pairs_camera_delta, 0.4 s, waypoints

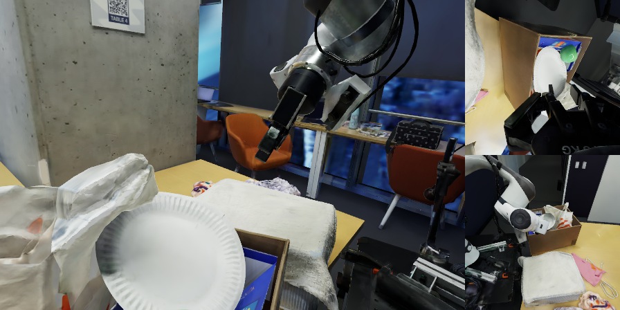R 55 -8 465, -52 78 -34, 3 -38 -92, 38. Camera 532, 6 -95 -31

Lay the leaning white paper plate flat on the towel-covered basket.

position x=-72 y=+3 z=+54 rotation rx=-5.5 ry=-7.3 rz=+11.3 grip=-1
